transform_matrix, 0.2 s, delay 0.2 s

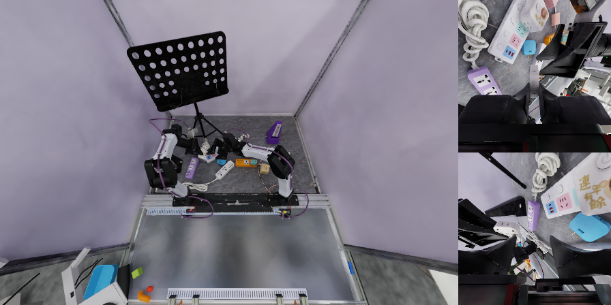R 279 151 128, 22 78 -59, -2 -60 -80, 79. L 270 223 170, 13 -70 -70, -22 -71 67, 16. Camera -151 35 941, 48 0 -88, 0 -100 -1
right matrix: 0.975 -0.022 0.220 0.279 -0.190 -0.596 0.780 0.151 0.114 -0.803 -0.586 0.128; gripper: 0.079
left matrix: 0.966 -0.223 0.133 0.270 -0.067 -0.711 -0.700 0.223 0.251 0.667 -0.701 0.170; gripper: 0.016

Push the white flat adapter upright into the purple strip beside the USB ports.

right matrix: 0.975 -0.015 0.221 0.279 -0.188 -0.584 0.790 0.152 0.117 -0.812 -0.572 0.132
left matrix: 0.965 -0.223 0.134 0.270 -0.067 -0.709 -0.702 0.223 0.252 0.669 -0.699 0.170; gripper: 0.001
